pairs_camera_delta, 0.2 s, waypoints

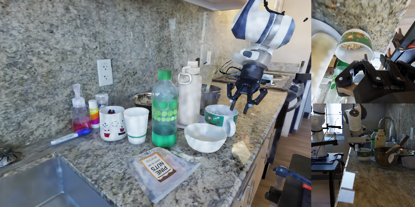R 301 22 645, -37 93 -7, 74 24 -63, 42. Camera 330, 0 -95 -32

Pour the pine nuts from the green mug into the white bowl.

position x=-5 y=+15 z=+1 rotation rx=+1.1 ry=+0.2 rz=-0.4 grip=-8
